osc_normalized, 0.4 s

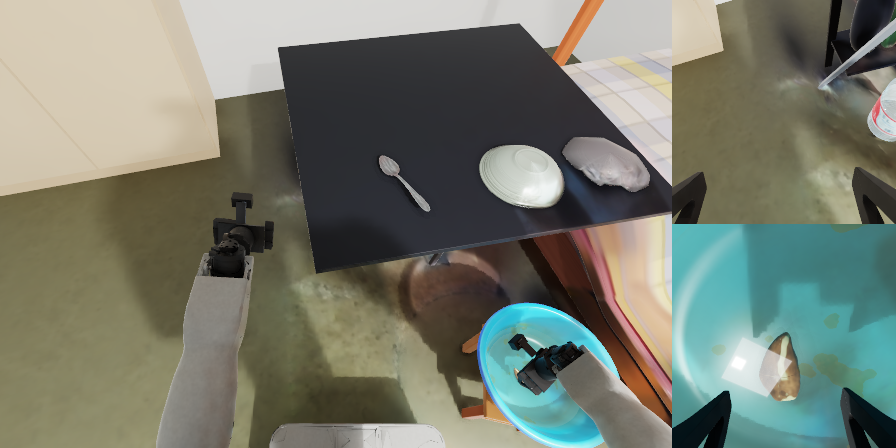R 309 -504 326, 1 0 -100, 60 -80 0, 70. L 605 281 675, 80 5 -60, -3 -99 -12, 89. Base. Camera 159 62 1380, 54 0 -84, 0 -100 0

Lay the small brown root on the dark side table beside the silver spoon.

[-0.014, -0.006, -0.010, -0.001, 0.003, 0.001, -0.56, 0.000, 0.000, 0.000, 0.000, 0.000, 0.000, -0.98, 0.000, 0.000, 0.000]
